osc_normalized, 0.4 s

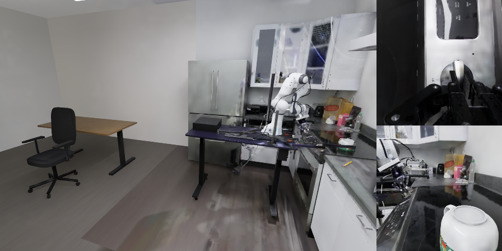R 351 163 14, 38 -49 -78, -89 3 -45, 14. Camera -268 -2271 687, -32 91 -27, 94 33 0

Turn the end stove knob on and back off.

[-0.001, -0.004, 0.002, 0.003, -0.002, -0.001, -0.14]
